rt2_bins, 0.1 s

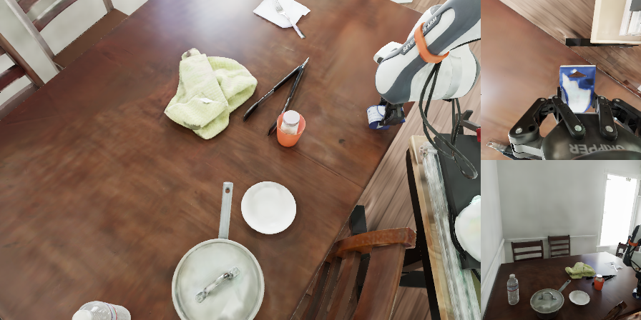R 182 -338 51, -2 -2 -100, -2 100 -2, 53. Camera 539 233 825, 4 -46 -89, -100 -8 0

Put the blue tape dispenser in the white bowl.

0 135 134 138 128 128 134 216
